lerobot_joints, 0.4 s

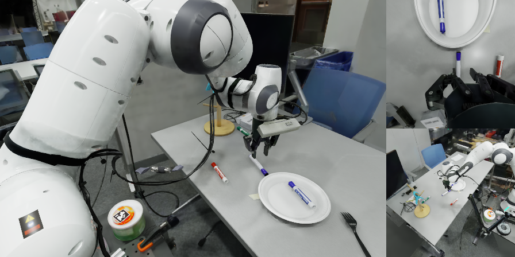R joints 8 40 7 -98 -7 138 -54, 654 158 75, 0 -1 -100, -95 30 0, 48. Camera 82 -313 622, 44 74 -51, 84 -54 -6
{"j1.pos": 7.7, "j2.pos": 40.0, "j3.pos": 6.6, "j4.pos": -98.1, "j5.pos": -6.5, "j6.pos": 138.3, "j7.pos": -54.4, "grip.pos": 55}

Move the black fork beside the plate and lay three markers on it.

{"j1.pos": 7.6, "j2.pos": 42.1, "j3.pos": 7.1, "j4.pos": -95.3, "j5.pos": -6.7, "j6.pos": 137.0, "j7.pos": -53.9, "grip.pos": 55}
